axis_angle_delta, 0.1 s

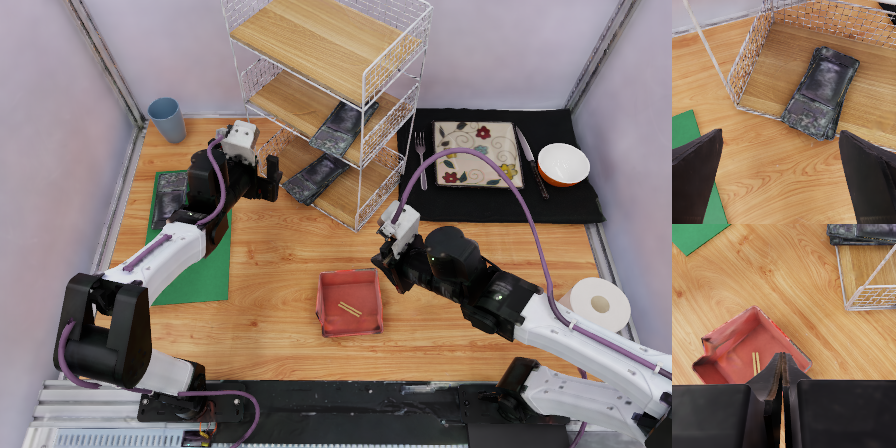R 212 -47 209, 57 71 -41, 78 -63 0, 0. L 432 187 191, 90 -32 -31, -34 -94 0, 86. Camera -162 5 971, 51 2 -86, 1 -100 -2

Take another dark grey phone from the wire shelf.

left position: -2.5 -5.5 8.5; rotation: -0.32 -0.79 -0.53 10.4; gripper: 8.7
